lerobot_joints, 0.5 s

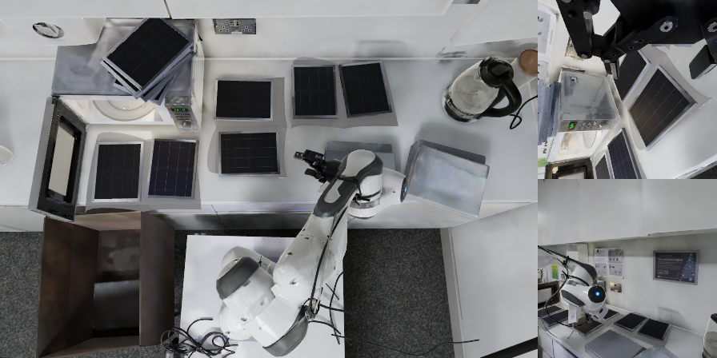R joints -27 -23 -21 -145 45 96 -31, 352 -107 206, 35 76 -55, -32 -46 -83, 88. Camera -14 3 1410, 25 -1 -97, 3 -100 2
{"j1.pos": -26.9, "j2.pos": -22.9, "j3.pos": -21.1, "j4.pos": -145.4, "j5.pos": 44.8, "j6.pos": 96.0, "j7.pos": -31.1, "grip.pos": 100}

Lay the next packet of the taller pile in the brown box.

{"j1.pos": -54.0, "j2.pos": -27.2, "j3.pos": -25.0, "j4.pos": -152.3, "j5.pos": 51.3, "j6.pos": 99.6, "j7.pos": -34.8, "grip.pos": 100}
